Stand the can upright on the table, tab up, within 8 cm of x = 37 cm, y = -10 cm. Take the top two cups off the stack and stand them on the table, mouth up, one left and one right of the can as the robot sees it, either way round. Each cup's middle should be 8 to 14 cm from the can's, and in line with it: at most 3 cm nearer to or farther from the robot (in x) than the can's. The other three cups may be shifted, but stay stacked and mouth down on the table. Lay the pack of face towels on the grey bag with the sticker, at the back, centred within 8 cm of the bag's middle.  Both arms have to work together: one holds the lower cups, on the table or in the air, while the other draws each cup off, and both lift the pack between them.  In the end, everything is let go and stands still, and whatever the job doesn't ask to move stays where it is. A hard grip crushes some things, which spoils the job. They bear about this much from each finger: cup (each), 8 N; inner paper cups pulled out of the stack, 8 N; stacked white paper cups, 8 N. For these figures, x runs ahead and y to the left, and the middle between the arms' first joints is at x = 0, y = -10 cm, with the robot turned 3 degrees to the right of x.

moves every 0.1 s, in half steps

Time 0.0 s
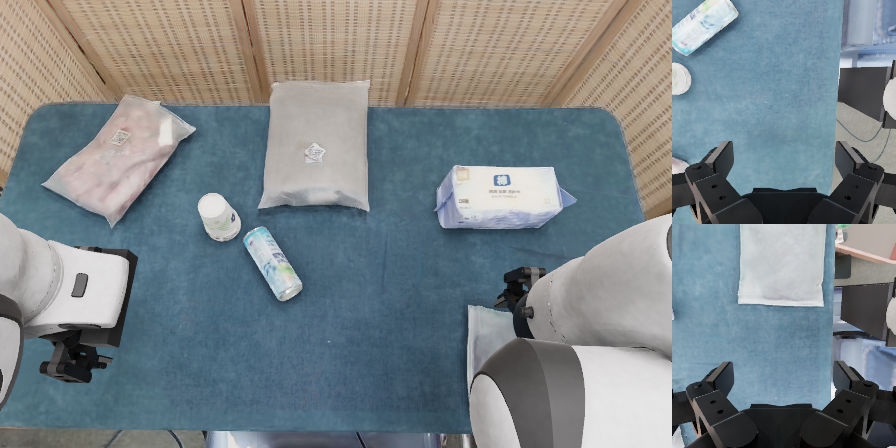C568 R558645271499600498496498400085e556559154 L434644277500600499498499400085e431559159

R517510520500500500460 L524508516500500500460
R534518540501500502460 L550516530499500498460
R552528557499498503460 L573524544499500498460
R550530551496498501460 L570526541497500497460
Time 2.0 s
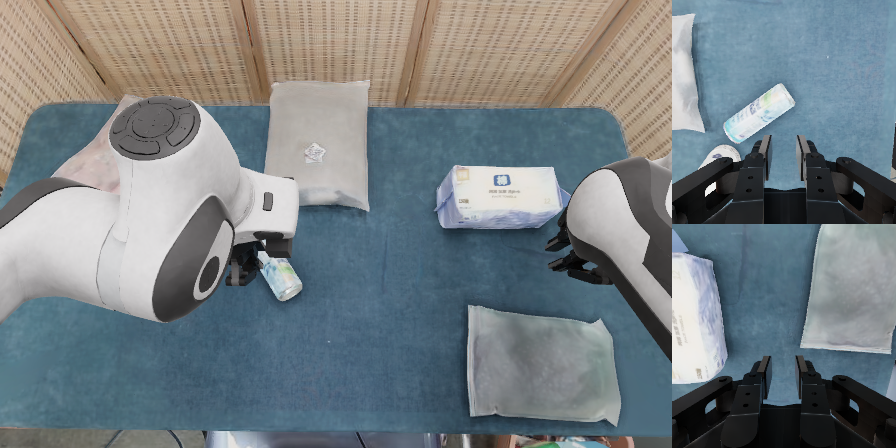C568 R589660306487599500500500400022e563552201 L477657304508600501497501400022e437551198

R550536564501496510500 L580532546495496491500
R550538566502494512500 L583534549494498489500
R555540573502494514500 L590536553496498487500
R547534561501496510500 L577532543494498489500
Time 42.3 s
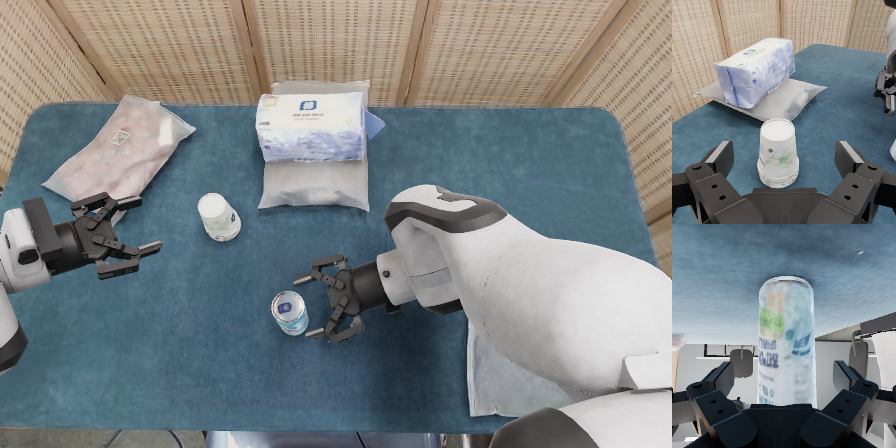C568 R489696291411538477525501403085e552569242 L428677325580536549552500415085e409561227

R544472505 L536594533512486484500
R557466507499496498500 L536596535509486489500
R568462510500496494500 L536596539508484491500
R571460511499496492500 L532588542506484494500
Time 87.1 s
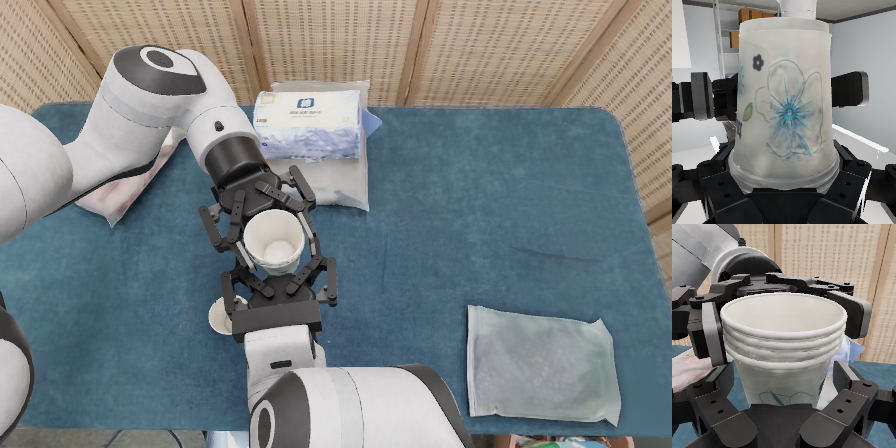C568 R484643306486526596599499515085e542553177 L489627294547494412588501547070e426578257

R497510509
R497506505
hold
R497498499
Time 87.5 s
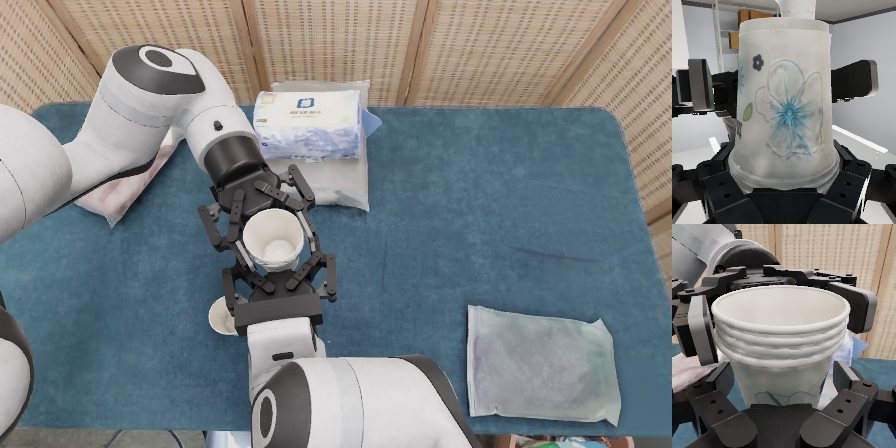C568 R484644308486528595599500515085e543553180 L489628294547494412588501547070e426578257

R499496496
R501496496
R501496497
R501496497
R501496497
R501496497
R501496497
R501496497
R501496497502500499477
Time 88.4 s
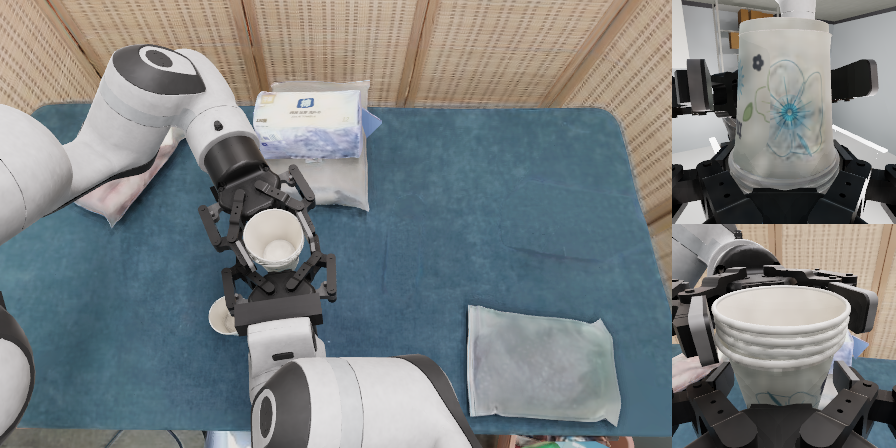C568 R484644308485527595599500515084e543553180 L489628294547494412588501547070e426578257

R501496497502500499477
R501496497502500499479
R501496497502500499494
R501496497
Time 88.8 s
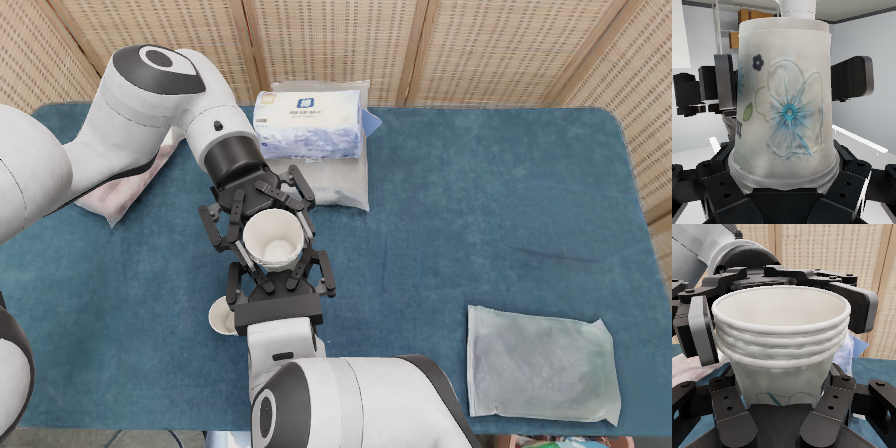C568 R484644308485527595599500515062e543553180 L489628294547494412588501547070e426578257

R501496497
R501496497
R501496497
hold
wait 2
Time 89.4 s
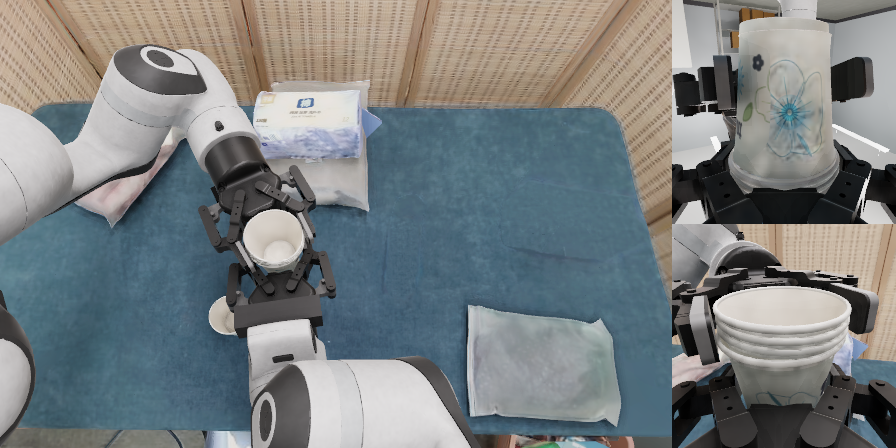C568 R484644307485527595599500515062e543553180 L489627294547494412588501547070e426578257

R500500500500502500494
R500500500501502502494
R500500500501502502495
hold
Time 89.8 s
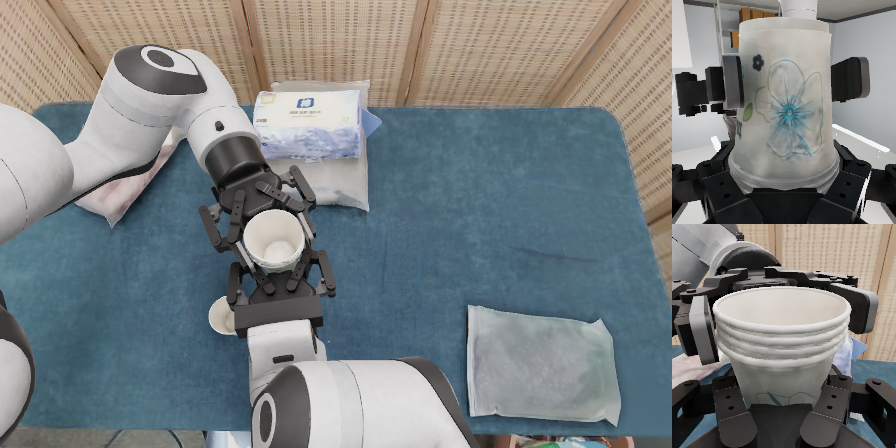C568 R484644307486526595599500515056e543553179 L489627294547494412588501547070e426578257

hold
hold
hold
hold
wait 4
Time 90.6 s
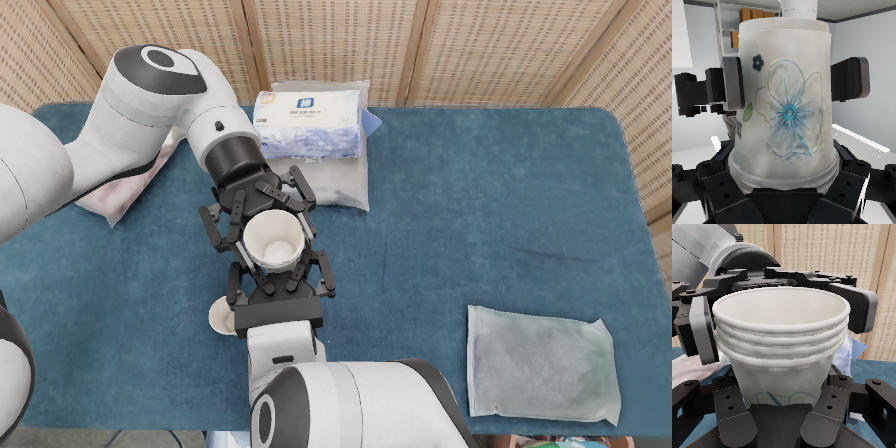C568 R484644307486526596599501514056e543553179 L489627294547494412588501547070e426578257

L501502502500498500515
L501502502500498500515
L501502502500498500513
hold
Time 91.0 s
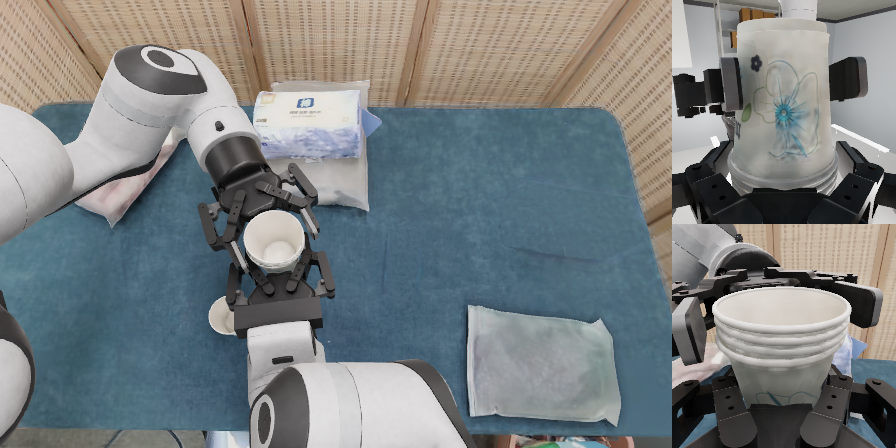C568 R484644307486526596599501514056e542553179 L489627294547494412588501547085e426578257

hold
hold
hold
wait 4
L497492503494500495500
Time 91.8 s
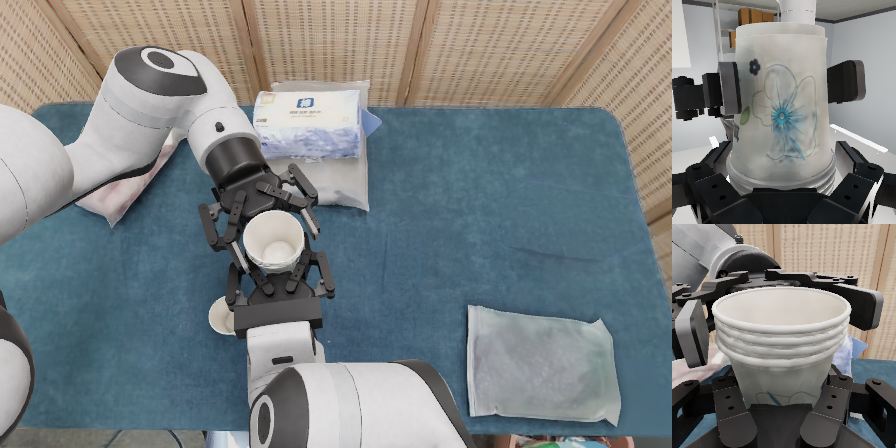C568 R484644307486526596599501514056e542553179 L489628294547494412588501547085e426578257

L495486506490500495500
L495488504490500495500
L492492502491502497500
L494494502493502498500
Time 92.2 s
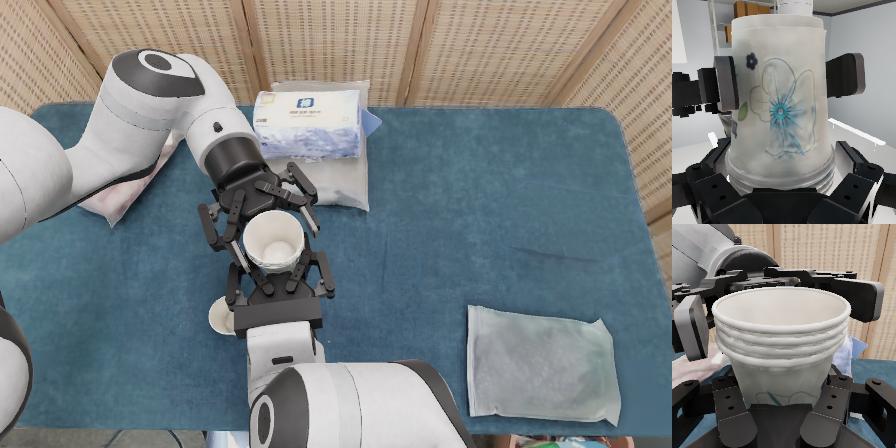C568 R484644307486526596599501514056e542553179 L489627294548491413587500549085e425579257

L494494502494504500500
L495494504494504500500
L495494504494504500500
L497496503
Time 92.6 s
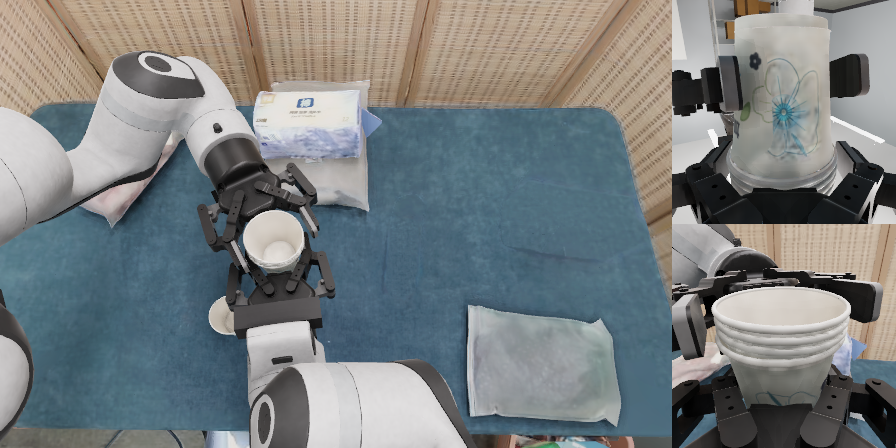C568 R484644307486526596599501514056e542553179 L489626294548489413588501548085e425579257

L497496503
L497498503
L499498504
L501500504
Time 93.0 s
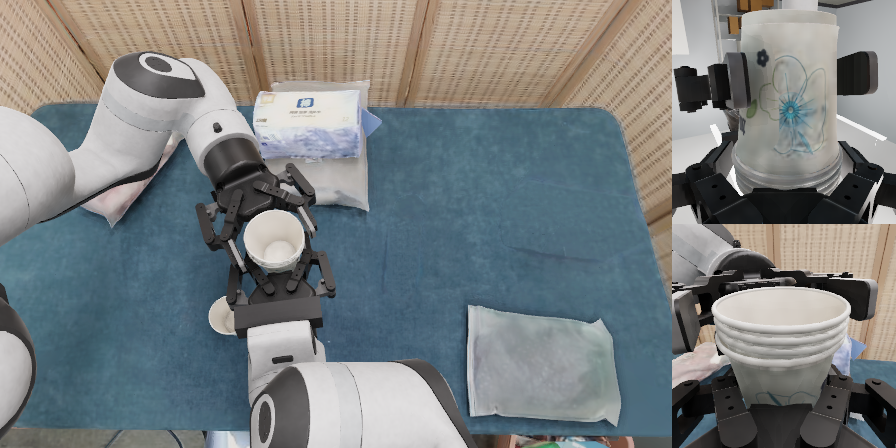C568 R484644307486526596599501514056e542553179 L488626294547487413588501547085e425580258

L501502504
hold
hold
hold
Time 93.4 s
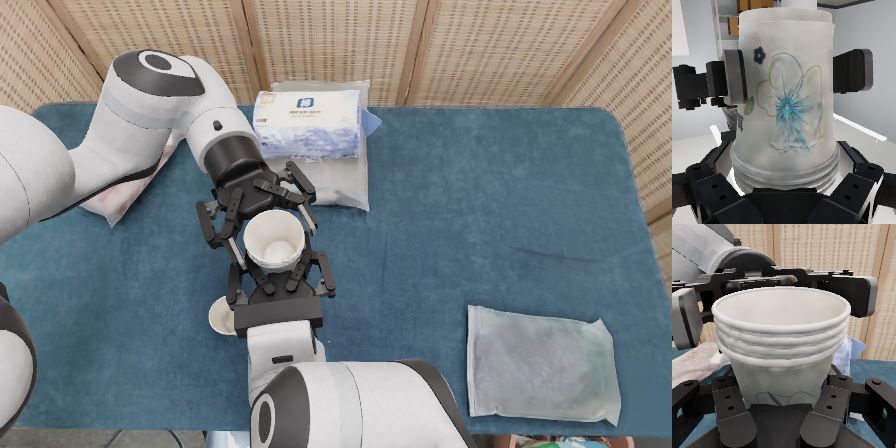C568 R484644307486526596599501514056e542553179 L488626295547487413588501547085e425580258

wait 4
L503502497
L503502495
L503502495503500501485
L503502497503500501485
L503502497503500501487
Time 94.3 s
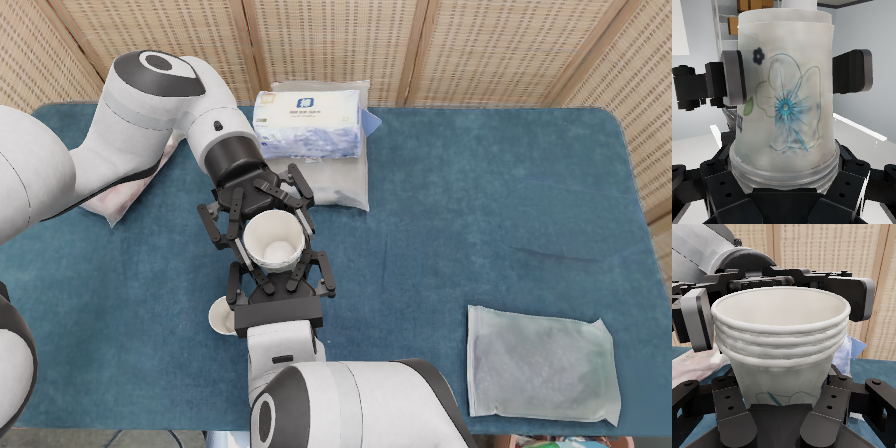C568 R484644307486526595599501514056e542553179 L488626295547487413588501547070e425580258

L503502497
L501502497
L501502497
L501502497
hold
L501502497
L501502497
R497504499 L501502497
R497508499
R497518499 L501502497
R497528499 L501502497
R497550497
R497572497
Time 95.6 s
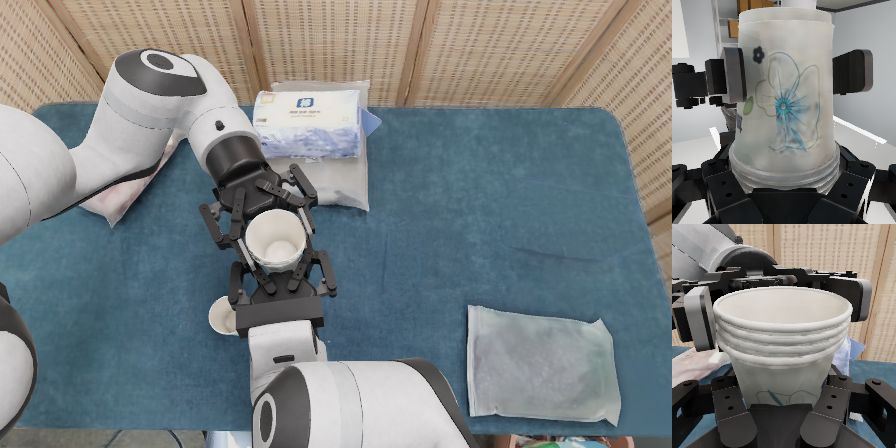C568 R485645308486525596599499514056e542553181 L489626295547489412588502547070e425580258

R494590495 L499498496
R494598494 L496496495
R495590497495500504500 L497496497
R496572499495502506500 L495496497
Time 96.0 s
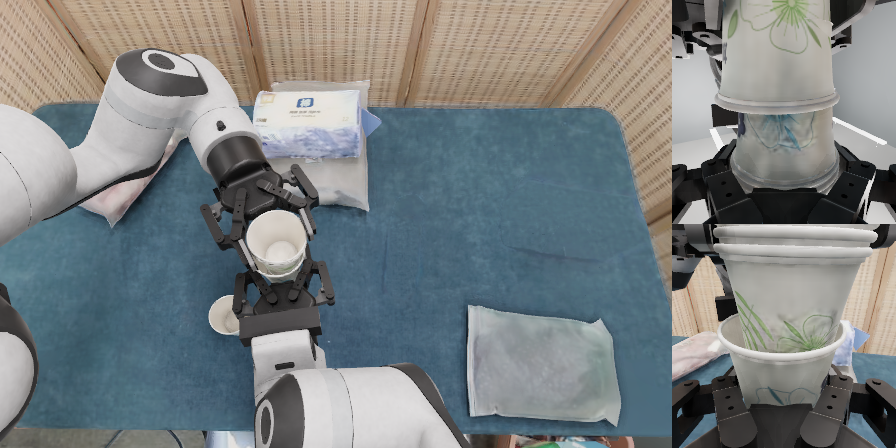C568 R484655307486526596599498516056e542552190 L489626294547489412588501547070e425580258

R498558501497502505500 L495496497
R501546502498502507500 L495498497
R503540501500502506500 L497498497
R504536501500504506500 L497498497
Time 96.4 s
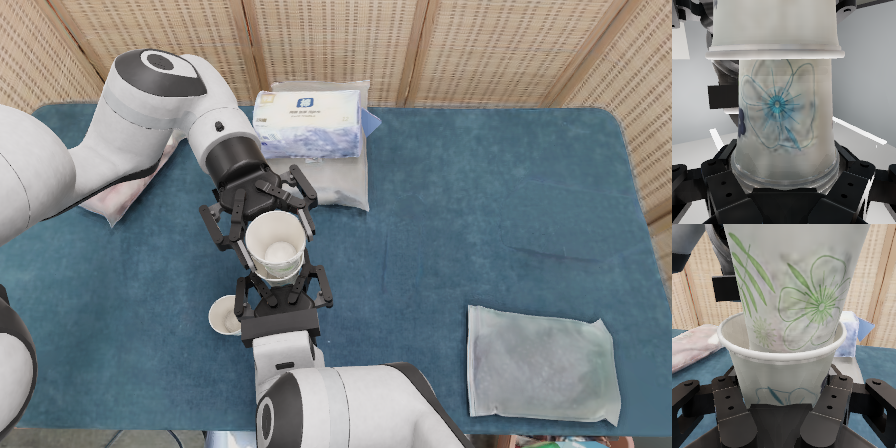C568 R483660307485527595599498516056e543552196 L489626294547489412588501547070e425580258

R504536501500504506500 L497496499
R504538499499504504500
R506538498
R506534498
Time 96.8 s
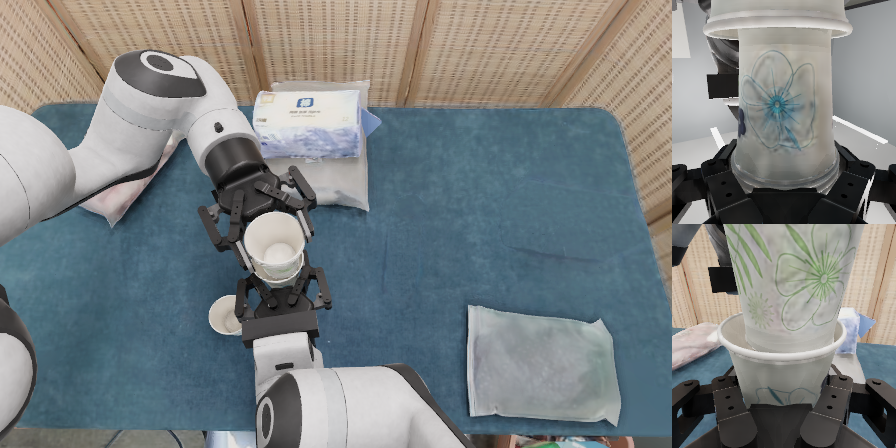C568 R483663307486527595599498515056e543553200 L488626294547489412588501547070e425579258

R506528500
R506522500
R506518500
R506514500
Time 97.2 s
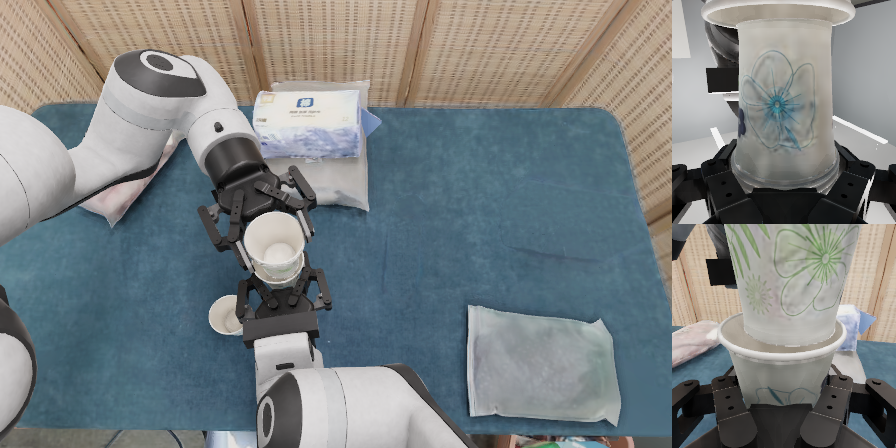C568 R483664307486527595599498515056e543553202 L488626294547489412588501547070e425579257

R506514500
R506514498
R504514499
R502508499
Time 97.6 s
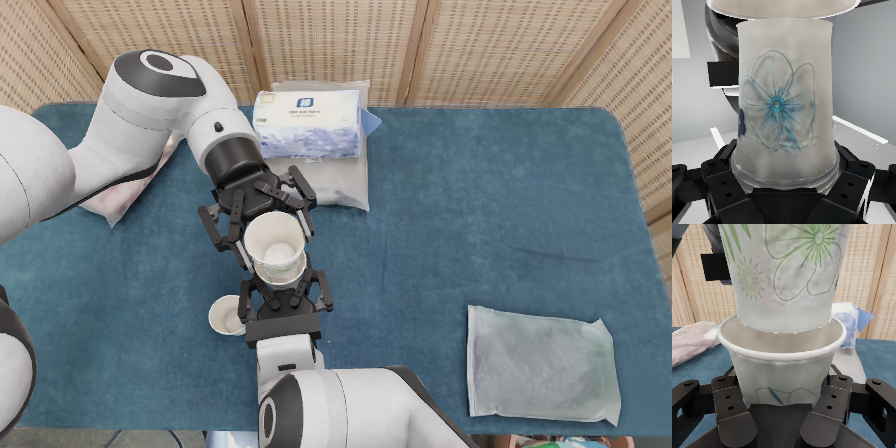C568 R484666307486527595599500514056e543553203 L488626294547489412588501547070e425579257

R502502499
hold
R500496500
R499494498
R500496500
R500496500
R500496500
R500496500
R500496500
R500496500
R529498491500506500500
R559500481500512500500
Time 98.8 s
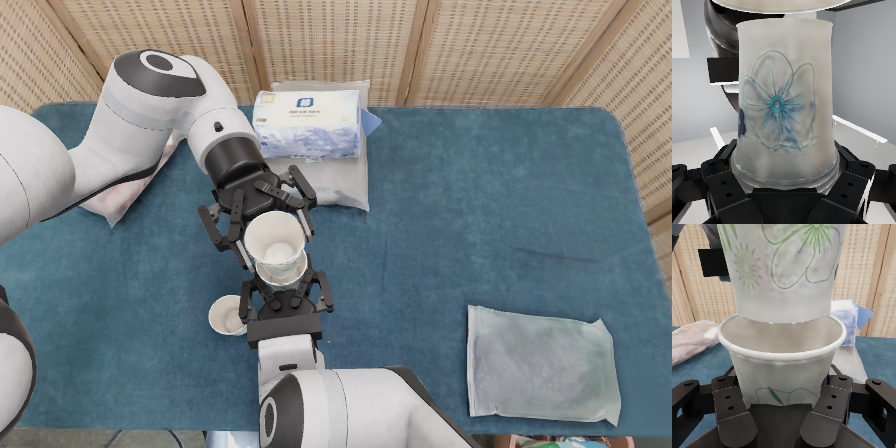C568 R485667307487527595599500514056e543553204 L489626294547489412588501547070e425579257

R578502475502516499500
R599500468502522499500 L480512509511500496500
R608494464504526499500 L459522515521500493500
R604490465504526499500 L445530519529502493500
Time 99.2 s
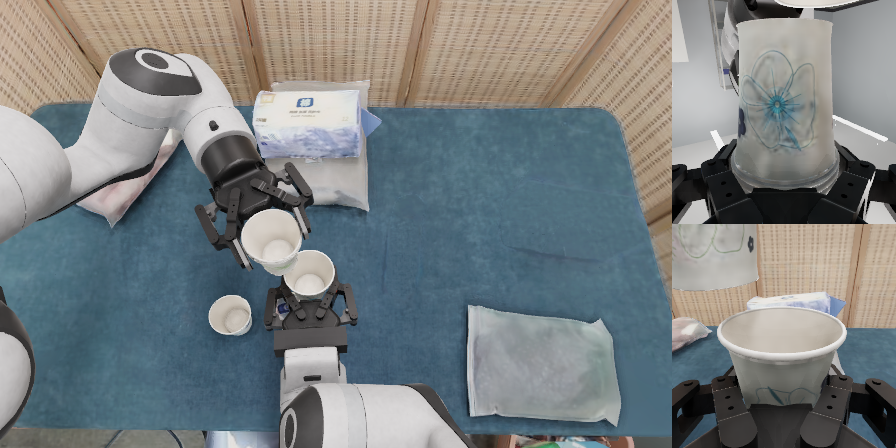C568 R496669303495528596600500505056e543553199 L487627295548490413588497548070e425579257

R600500466504526499500 L433540521537504492500
R599512467504526501500 L431544522542506493500
R589520470504524501500 L442542521542506493500
R570546476502522499500 L448544521542506493500
